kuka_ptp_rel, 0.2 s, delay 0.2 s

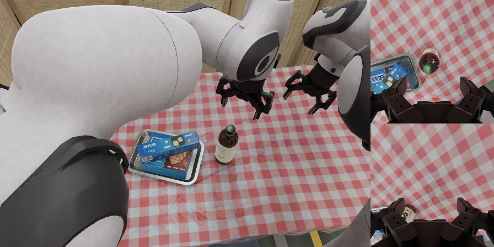R joints 0 16 -24 -117 24 117 -47, 516 -413 186, -7 31 -95, -60 -77 -21, 85. L joints -33 14 -12 -105 3 118 -56, 441 -184 279, 0 0 -100, -59 -81 0, 85. Camera 13 18 837, 58 -7 -81, -11 -99 1

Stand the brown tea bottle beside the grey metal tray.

END
